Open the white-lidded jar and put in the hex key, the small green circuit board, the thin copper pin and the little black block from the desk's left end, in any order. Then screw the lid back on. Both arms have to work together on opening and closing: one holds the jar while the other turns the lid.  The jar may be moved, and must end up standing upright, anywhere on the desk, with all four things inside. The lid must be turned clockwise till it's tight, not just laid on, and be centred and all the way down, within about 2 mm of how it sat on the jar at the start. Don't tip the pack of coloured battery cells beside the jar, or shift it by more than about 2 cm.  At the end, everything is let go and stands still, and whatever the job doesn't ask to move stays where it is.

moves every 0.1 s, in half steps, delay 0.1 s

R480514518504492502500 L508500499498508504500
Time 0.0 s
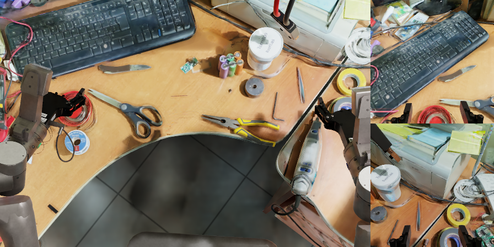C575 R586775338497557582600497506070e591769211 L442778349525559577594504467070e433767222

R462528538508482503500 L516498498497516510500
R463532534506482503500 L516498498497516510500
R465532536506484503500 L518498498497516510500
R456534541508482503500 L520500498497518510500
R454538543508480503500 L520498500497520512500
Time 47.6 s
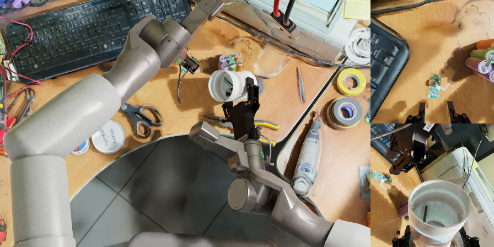C575 R536797353495524597560423523064e605758248 L507804371517596521577501436031e451710298

L518552522500490500508
L516558517498492500505
L509550513
L501532508
L498520498
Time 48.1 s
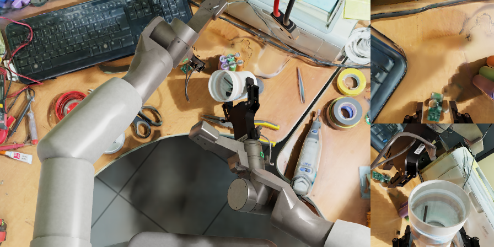C575 R536797353495524597560423523064e605758248 L510814375517596522579500439038e461716298

L496512496
L495510494
L495512492
L493514493
L493514491500500502462
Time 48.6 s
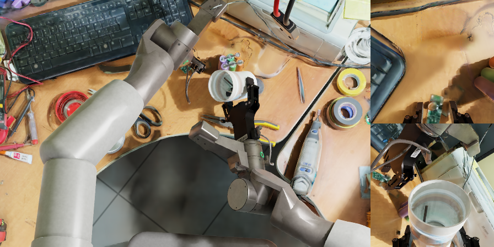C575 R536797353495524597560423523064e605758248 L511815375517596522580500440038e462717297

L493514491500500502462
L489514493498500502476
L489512493498500502481
L489506495498500502481
L492498499498500502481
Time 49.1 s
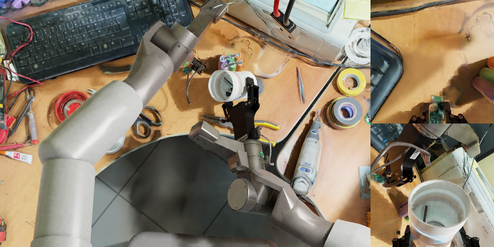C575 R536797353495524597560423523064e605758248 L511816375518596523579500439020e460717297

L487476493
L487452491
L491436475502512500490
L494434458502522498490
L492436442502528496490
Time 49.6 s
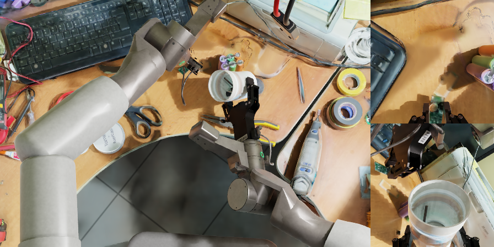C575 R536797353495524597560423523064e605758248 L509807370518596522576500435020e451711298

L493434434504534496490
L503434433504536496490
L514434436502534496490
L526436443502534498490
L533436448504534498490
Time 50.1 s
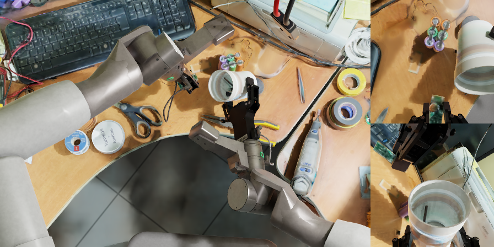C575 R536797353495524597560423523064e605758248 L510790355527595517554499416020e435698295

L532444457504530498490
L526452463504526498490
L514474480502514498490
L501492494
L496502500
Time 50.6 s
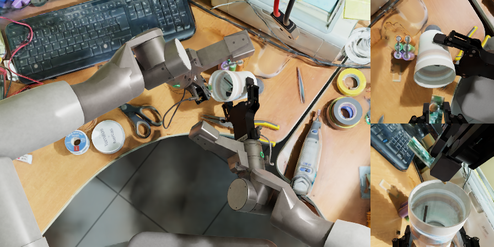C575 R536797353495524597560423523064e605758248 L517779346532594512535500406020e433690294

hold
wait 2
L515514507
L531530513
L538536514
L534534517
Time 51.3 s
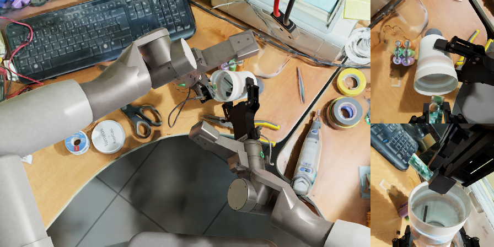C575 R536797353495524597560423523064e605758248 L520783348532594512535500406020e437692295

L528528515
L523526512
L513514507500500500514
L504506502500500500507
hold
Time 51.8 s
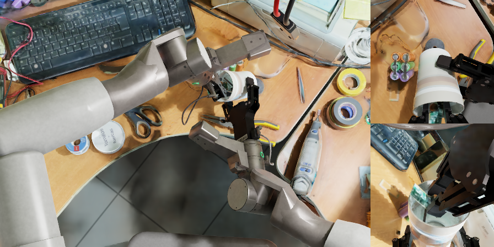C575 R536797353495524597560423523064e605758248 L526788350532594512535500406024e444696298

hold
hold
hold
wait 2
L477482492
L454464483500498502500
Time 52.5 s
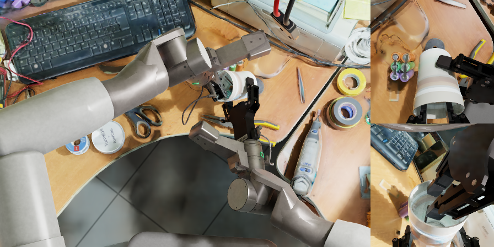C575 R536797353495524597560423523064e605758248 L525788350532594512535500406027e443695297

L459468488
R488502497497502508490 L458488484498500502540
R475504492496502517490 L441502476497500506540
R471504491494502521490 L431508475497498508530
R473506491492504521490 L435512474497498508511
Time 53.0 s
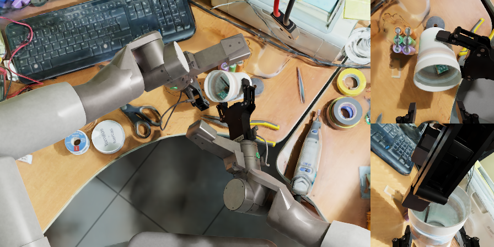C575 R532797352493526596566429524064e603759248 L513785346529595512536501407063e433691294

R471504491494504523490 L433518475495498509500
R467504489494504525490 L429522475495498509500
R481506492495504515490 L454514483497500506500
R479504492493504515490 L456512480497500506500
R473506491492504521490 L443514476497498506500
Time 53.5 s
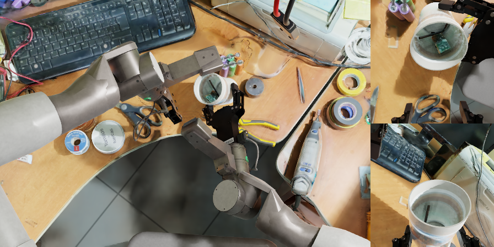C575 R525798350491530595578443525064e598762246 L498789341522597509537501407069e425690290

R467504489494504525490 L429522471495496509500
R481504494495502515490 L456514480497498506500e485486487
R481506494493502515490 L458512480497500506500e487486487
R475504492494504521490 L444514480497500508500
R467506487492504525490 L431520473495498509500
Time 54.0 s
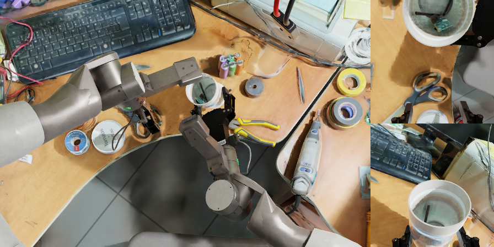C575 R519798348488533594588459525064e594764244 L485793336516598507538501407069e419688286

R481508492493502515490 L454514481496498504500
R481506494495502515490 L456514480496498504500
R473506493494504521490e474512483 L445516475497498506500
R467506487492504523490e468514479 L435520470495498509500
R479506490493504515490 L458512480497498506500
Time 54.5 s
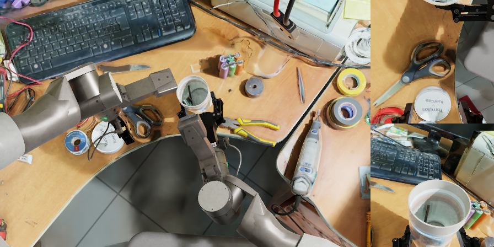C575 R512799346484535592594477525064e589767241 L470797331510599505539501408069e413688282

R481508492493504515490 L456512480497498506500e474514481
R475506492494504521490 L443516478497498506500e467518473
R471506489492504523490 L441520472494496505500
R479506492493502515490 L460514478
R487516495497502508490 L466510483496500504500
